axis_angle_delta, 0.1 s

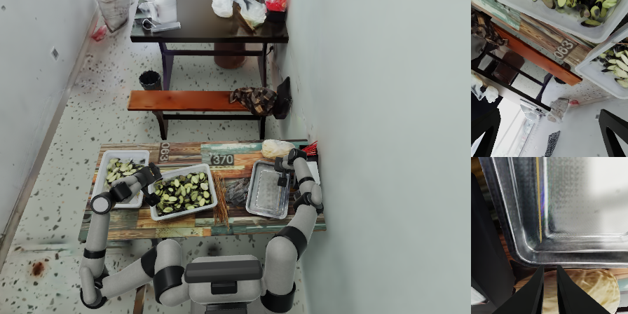R 553 -305 81, 23 -6 -97, 26 97 0, 11. L 414 301 346, 64 -9 -76, -33 87 -38, 89. Camera -85 -16 1310, 51 -3 -86, -5 -100 1

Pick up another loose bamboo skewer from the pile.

right position: 0.0 0.0 0.0; gripper: 1.2
left position: 2.2 -1.0 -1.9; rotation: -0.69 0.57 0.44 4.3; gripper: 8.9
